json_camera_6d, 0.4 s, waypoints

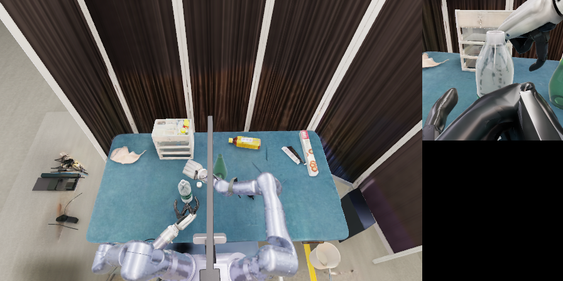R -89 187 1300, 1 57 82, -88 -38 28, 44, tips -20 90 120, -35 127 143, -30 78 86, -50 76 81, -58 75 62. L -128 294 1194, -17 -72 67, 98 -16 8, 85, tips 13 75 133, 22 146 143, 26 79 86, 39 79 72, 57 73 66. Camera 1310, -1 -57 -82
{"right": {"position": [-0.089, 0.187, 1.300], "rotation": [-0.468, 0.730, -0.498, -0.884, -0.379, 0.275], "gripper": 0.044, "thumb": [-0.020, 0.090, 0.120], "index": [-0.035, 0.127, 0.143], "middle": [-0.030, 0.078, 0.086], "ring": [-0.050, 0.076, 0.081], "little": [-0.058, 0.075, 0.062]}, "left": {"position": [-0.128, 0.294, 1.194], "rotation": [-0.053, -0.673, -0.738, 0.984, -0.163, 0.078], "gripper": 0.085, "thumb": [0.013, 0.075, 0.133], "index": [0.022, 0.146, 0.143], "middle": [0.026, 0.079, 0.086], "ring": [0.039, 0.079, 0.072], "little": [0.057, 0.073, 0.066]}}

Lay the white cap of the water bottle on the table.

{"done": true}
